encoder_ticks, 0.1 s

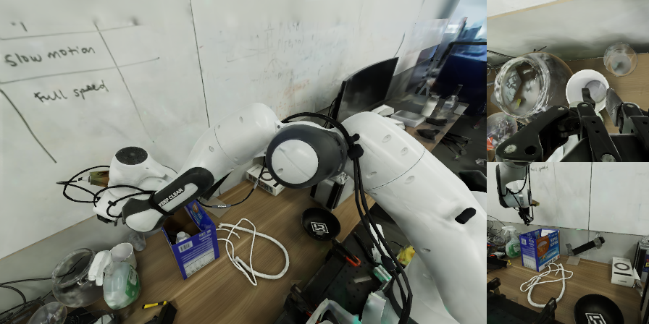R joints 14 57 25 -73 -30 155 -128, 726 475 269, 39 33 -86, -2 -93 -37, 18. Camera 109 394 836, 63 -49 -60, -63 -77 -3
2204,2694,2338,1217,1710,3814,588,18

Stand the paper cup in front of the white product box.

2286,2794,2251,1329,1670,3817,639,23
